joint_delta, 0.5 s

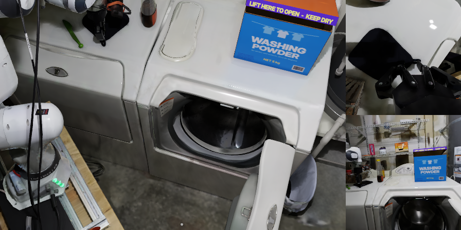R joints 66 26 -23 -121 17 142 -118, 419 389 18, -2 -1 -100, -51 -86 2, 43. Camera 110 -576 1113, 27 40 -87, 83 -56 0

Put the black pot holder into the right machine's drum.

R480519519517500516499457
